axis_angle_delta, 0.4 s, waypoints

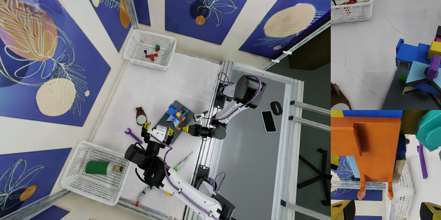R 211 34 143, 98 18 -4, -3 -6 -100, 51. L 341 73 251, 8 -88 -47, -100 -4 -9, 93. Camera 293 115 847, 8 -22 -97, -95 -31 -1

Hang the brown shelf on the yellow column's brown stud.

right position: -1.4 -1.0 1.9; rotation: -0.86 0.04 0.51 6.6; gripper: 5.2
left position: 6.2 0.1 -4.5; rotation: 0.35 0.16 0.92 11.1; gripper: 9.3
